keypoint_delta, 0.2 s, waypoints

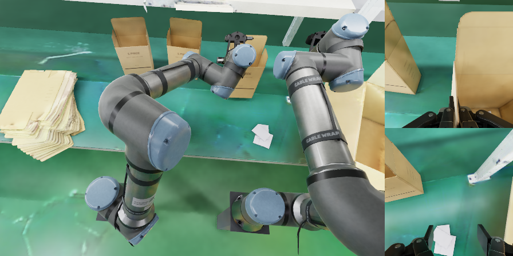R 443 642 568, 6 96 26, 97 0 -25, 66. L 187 714 738, 1 74 67, 100 0 -1, 3. Camera 955, 2 88 47, 100 -2 0

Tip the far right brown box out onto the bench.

R500500500 L493474431481541441491542435
